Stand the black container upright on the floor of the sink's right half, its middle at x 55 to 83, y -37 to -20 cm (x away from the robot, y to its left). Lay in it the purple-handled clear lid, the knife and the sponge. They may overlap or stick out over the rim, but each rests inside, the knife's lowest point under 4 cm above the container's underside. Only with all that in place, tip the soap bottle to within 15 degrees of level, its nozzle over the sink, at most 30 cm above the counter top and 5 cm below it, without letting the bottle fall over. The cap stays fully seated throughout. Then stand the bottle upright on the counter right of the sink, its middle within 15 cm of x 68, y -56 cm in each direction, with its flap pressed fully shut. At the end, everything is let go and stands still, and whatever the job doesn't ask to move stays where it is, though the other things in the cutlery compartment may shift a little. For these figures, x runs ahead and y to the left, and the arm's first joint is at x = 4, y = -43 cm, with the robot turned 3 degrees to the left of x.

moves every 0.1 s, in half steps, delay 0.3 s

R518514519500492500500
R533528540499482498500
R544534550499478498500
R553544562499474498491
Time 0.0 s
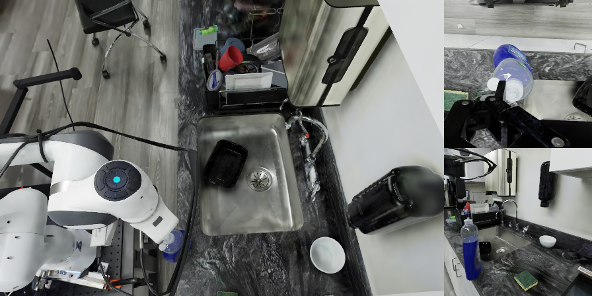C563 R452696292496600502493497600088e336615279

R559546566499472498491
R565546571500470497493
R554532557500476497500
R555530558500474500496
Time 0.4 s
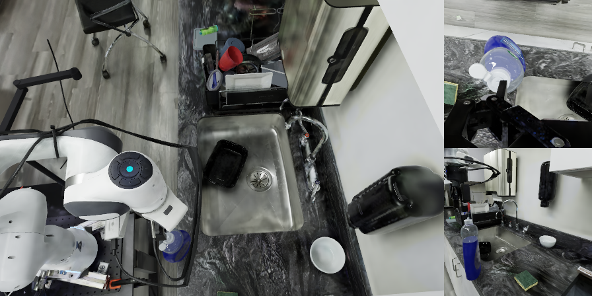C563 R457701298497600501484499599082e342613279

R559530560499472498500
R566536568500470497500
R556530555500476497500
R556534555499474498495
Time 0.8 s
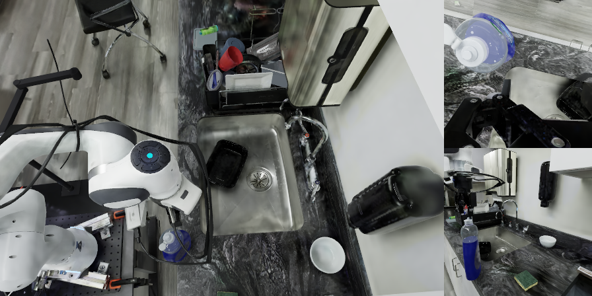C563 R464708306498600500472500596076e351611281

R560534557499472498495
R568538564498470497500
R556530553498476497500
R560534555496474498500
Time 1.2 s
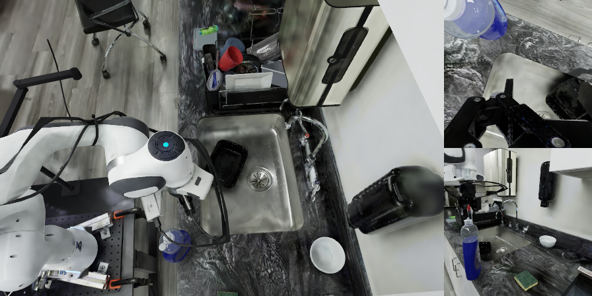C563 R470713315499600500461500592071e361610283

R561536556498472497500
R569540563498468497500
R558532551498474497500
R560536555496474498491
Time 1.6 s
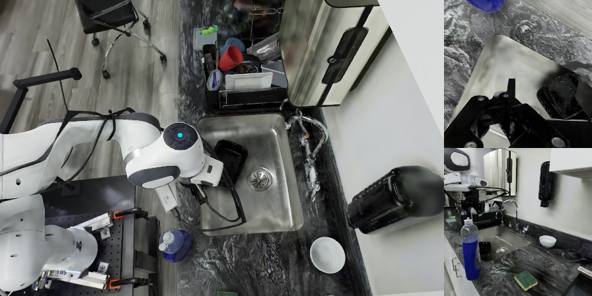C563 R477718323500600499450501587069e371610286

R563536558498472497491
R569540566498470497493
R559532553498476497500
R561538556498474497495
